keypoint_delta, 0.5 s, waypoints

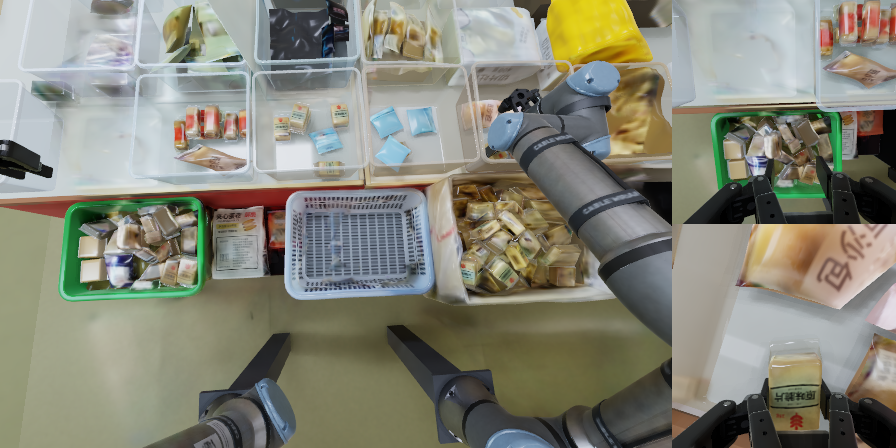R 529 726 366, 0 100 0, 91 0 41, 49. L -559 456 176, 0 100 0, 100 0 6, 47. Camera 728, 3 98 17, 100 -3 0

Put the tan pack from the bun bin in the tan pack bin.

R466360499504499502495499498 L500500500496500500505500500
